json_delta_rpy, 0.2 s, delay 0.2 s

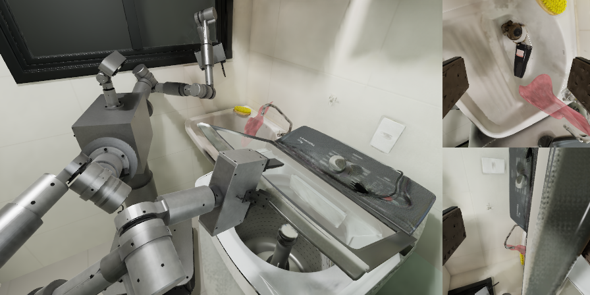R 401 -461 316, 79 51 -34, -30 -17 -94, 78. L 394 421 289, 30 2 -95, 95 0 30, 78. Camera 248 -797 645, 11 82 -56, 99 -14 0

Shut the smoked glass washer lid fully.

{"right": {"position": {"x": -5.5, "y": -9.4, "z": -16.8}, "rotation": {"roll": 0.9, "pitch": -0.5, "yaw": 0.6}}}
